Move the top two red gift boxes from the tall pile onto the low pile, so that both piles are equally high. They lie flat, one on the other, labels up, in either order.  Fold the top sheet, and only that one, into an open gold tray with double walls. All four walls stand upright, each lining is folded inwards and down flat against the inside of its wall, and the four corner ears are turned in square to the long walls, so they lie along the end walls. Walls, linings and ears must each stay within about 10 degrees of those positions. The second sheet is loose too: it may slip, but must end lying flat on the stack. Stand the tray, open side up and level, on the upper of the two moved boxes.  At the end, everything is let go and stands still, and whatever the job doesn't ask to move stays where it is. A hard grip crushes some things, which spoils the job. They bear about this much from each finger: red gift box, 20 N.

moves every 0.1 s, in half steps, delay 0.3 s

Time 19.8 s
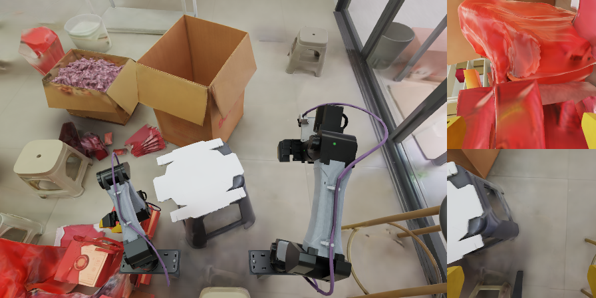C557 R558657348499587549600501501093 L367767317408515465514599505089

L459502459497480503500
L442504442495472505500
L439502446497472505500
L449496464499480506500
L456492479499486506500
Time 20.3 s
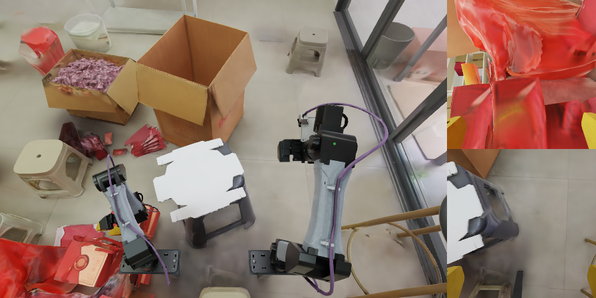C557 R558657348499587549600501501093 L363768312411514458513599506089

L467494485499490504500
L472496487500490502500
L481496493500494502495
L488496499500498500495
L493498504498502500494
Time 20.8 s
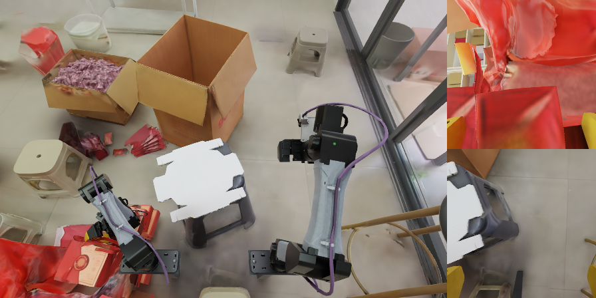C557 R558657348499587549600501501093 L354768302418511443509599506089

L495498505500502500494
L495498505500502500494
L497500503500502500494
L497500505502502500494
L497500505502502500494
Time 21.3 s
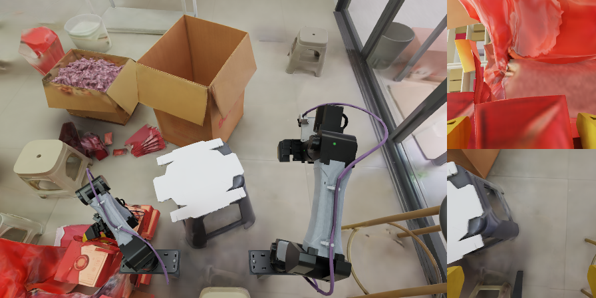C557 R558657348499587549600501501093 L353768301420510441508600505079

L499502504502502500495
hold
hold
hold
hold
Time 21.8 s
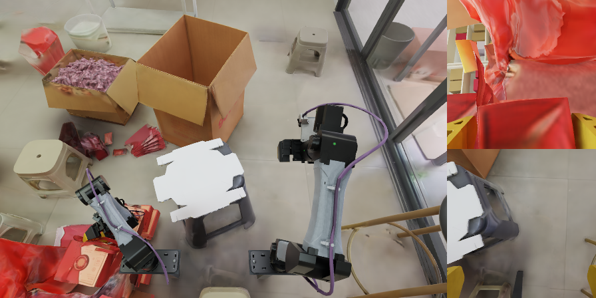C557 R558657348499587549600501501093 L352768302420510441508600505070

L500502502500502498495
L500502502500502498495
L500500502500502498494
hold
L500500502500502498495
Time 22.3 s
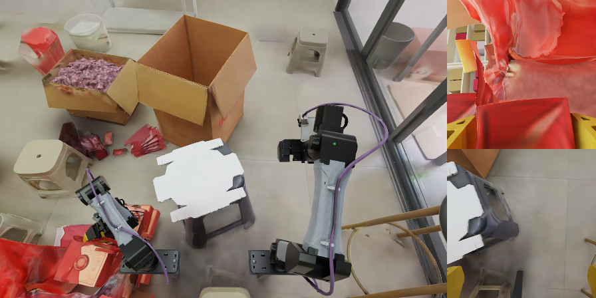C557 R558657348499587549600501501093 L352768302420510441508600506066

hold
L498500501500502498494
L498502501499502498495
L497502503499502498494
L498502501499502498495
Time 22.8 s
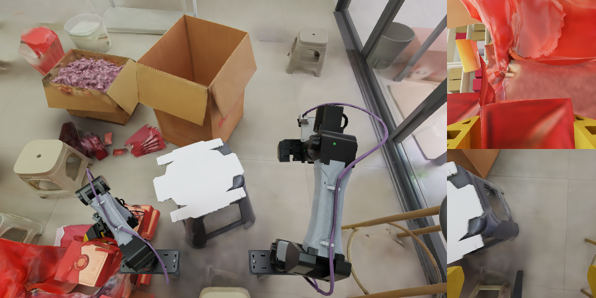C557 R558657348499587549600501501093 L352767302419509442507600506059

L500500502499500498495
L500500500499500498507
L500492502
L500482502
L500466502
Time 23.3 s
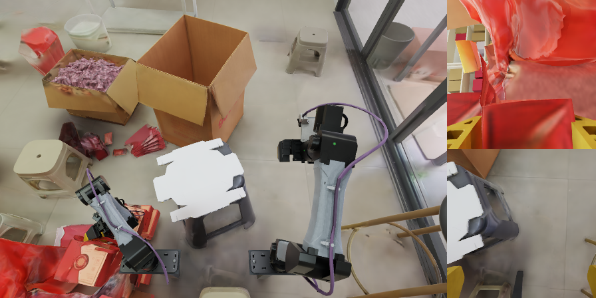C557 R558657348499587549600501501093 L352767302419510442507600506057

L500452500
L498436501
L495424503502496507500
L495438503502496509500
L498456500502494509500
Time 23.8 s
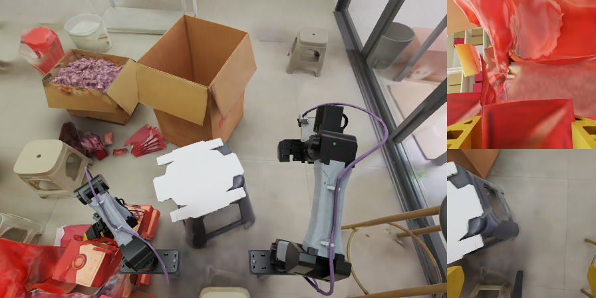C557 R558657348499587549600501501093 L352765302418512444512599505057

L500474498500494506500
L501476496500494506500
L499476498500494508500
L498474500502494509500
L498474500502494509500
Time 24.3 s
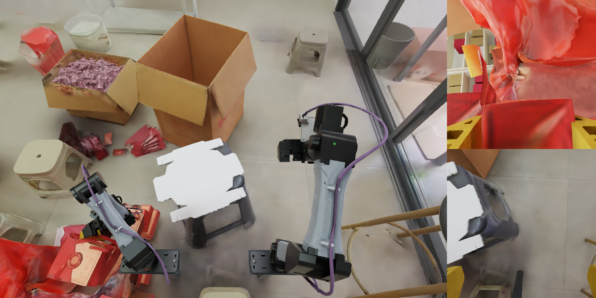C557 R558657348499587549600501501093 L352760302418513444512599505057

L499478498502494509500
L501486494499494506500
L504494493497494503500
L504498493
L503500497
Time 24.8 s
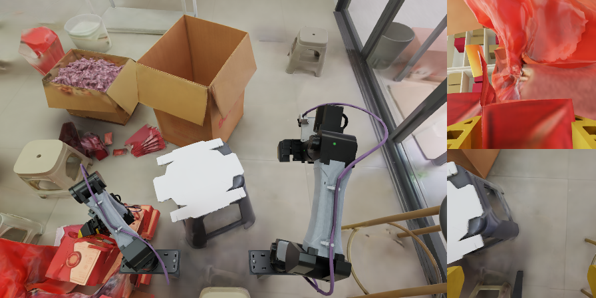C557 R558657348499587549600501501093 L351757303418512443509599507057

hold
hold
hold
hold
hold
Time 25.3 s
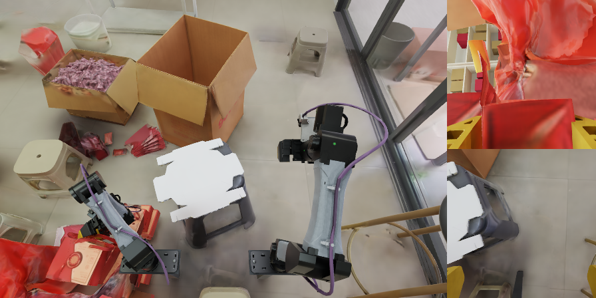C557 R558657348499587549600501501093 L352756302419510442508600506057

hold
hold
hold
hold
hold
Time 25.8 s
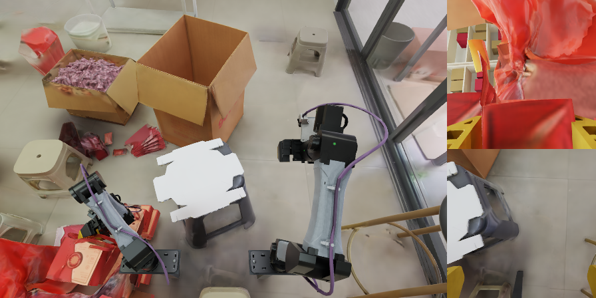C557 R558657348499587549600501501093 L352757302420510441508600506057

L505500530500508500500
L510500560500516500500
L512500575500518500500
L512496590503520503500
L510492589503516503500
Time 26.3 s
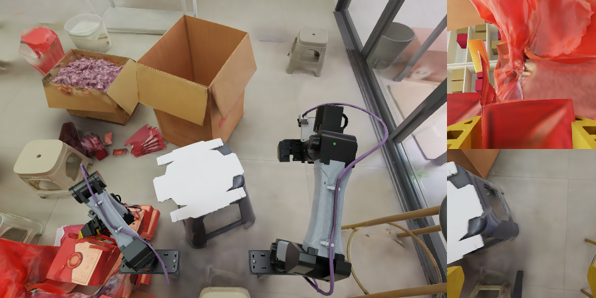C557 R558657348499587549600501501093 L353757303419510442509599505057

L511492577501512502500
L514494576498512501500
L516496574496510501500
L517496570496510501500
L516492574496510501500
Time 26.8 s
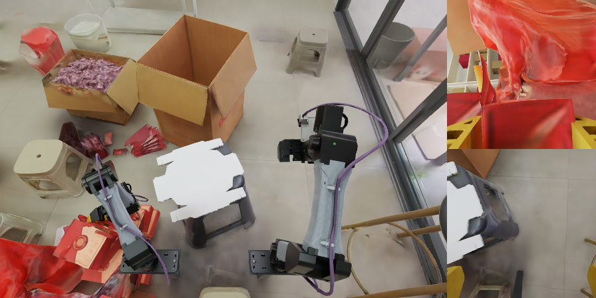C557 R558657348499587549600501501093 L355758321411511455510599506057

L518488577496508501500
L515488570493506502500
L517486572493506502500
L522488567489506501500
L521492557487506501500
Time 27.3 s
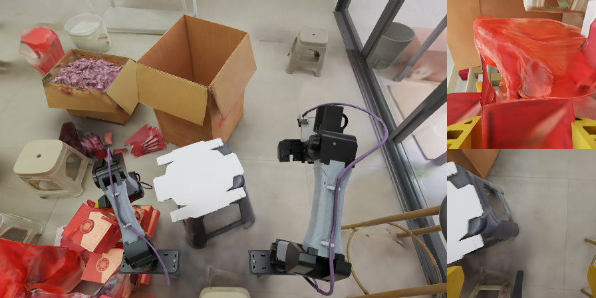C557 R558657348499587549600501501093 L358759338408513463511599507057

L523506555484506500500
L527526548478506499500
L524534529476504498500
L522554510476504498500
L516572494476502498500
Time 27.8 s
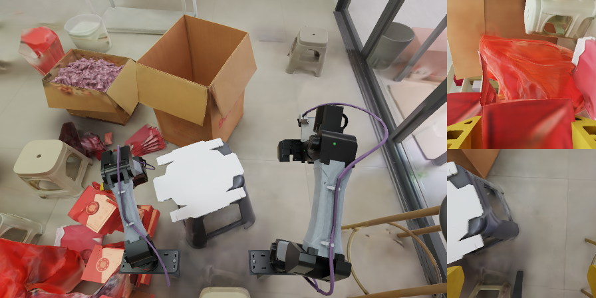C557 R558657348499587549600501501093 L360755357406513469509599514057

L511594488478502499500
L508604484480502499500
L507584481482502499500
L505584489485502502500
L503584495491502504500
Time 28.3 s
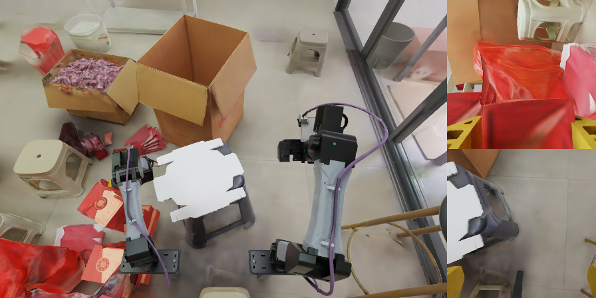C557 R558657348499587549600501501093 L363768363405513470511599509057

L503576497491502504500
L505572487489500503500
L503562486489500503500
L504556484487502501500
L507536479484502500500
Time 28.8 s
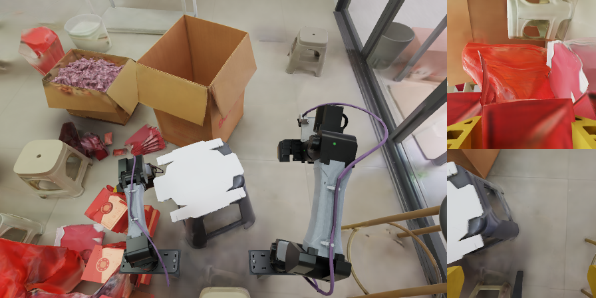C557 R558657348499587549600501501093 L363783363406513470511599509057

L507536479484502500500
L507538481484502500500
L507542481484502500500
L507534479484502500500
L507530481484502500500
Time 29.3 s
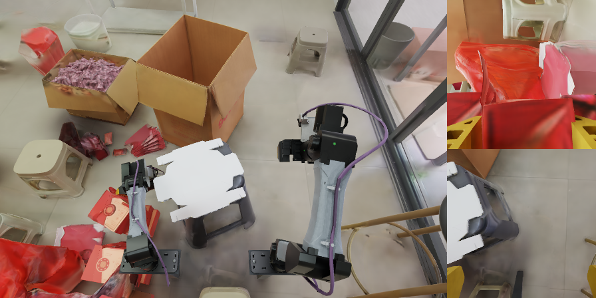C557 R558657348499587549600501501093 L362788363406513470510599511057

L507528481484502500500
L506532483484502500500
L507534481484502500500
L507530479482502499500
L508524477482502499500
